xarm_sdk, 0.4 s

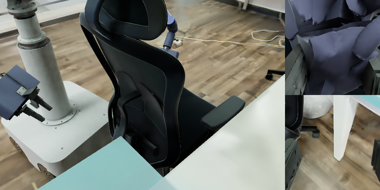R 374 -299 875, 63 34 -70, 48 -88 1, 41. L 373 340 659, 17 -76 -63, -98 -21 0, 27. Camera 906 -510 1353, -46 62 -64, 80 60 0
right.set_servo_cartesian([374.3, -298.6, 874.7, 179.5, -45.4, 28.8])
right.set_gripper_position(421)
left.set_servo_cartesian([372.9, 340.2, 659.1, -179.7, -51.1, -78.0])
left.set_gripper_position(278)

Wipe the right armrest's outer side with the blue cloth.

right.set_servo_cartesian([374.5, -298.8, 874.5, 179.5, -45.4, 28.9])
right.set_gripper_position(426)
left.set_servo_cartesian([381.8, 345.0, 639.0, -180.3, -49.3, -76.7])
left.set_gripper_position(0)
